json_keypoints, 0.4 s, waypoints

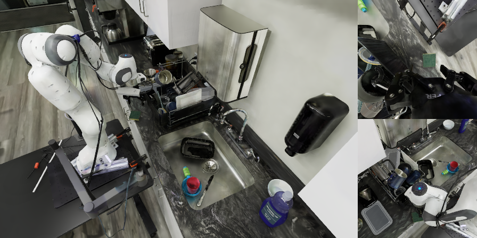R 307 191 283, 1 -3 -100, -74 67 -3, 88. Camera 8 -813 1172, 37 59 -71, 85 -53 0
{"arm": {"points": [305.3, 194.8, 402.7, 346.9, 154.7, 284.5, 266.7, 226.8, 281.1]}}

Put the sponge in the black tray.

{"arm": {"points": [293.4, 227.6, 336.5, 335.2, 194.8, 216.2, 249.3, 259.8, 216.8]}}
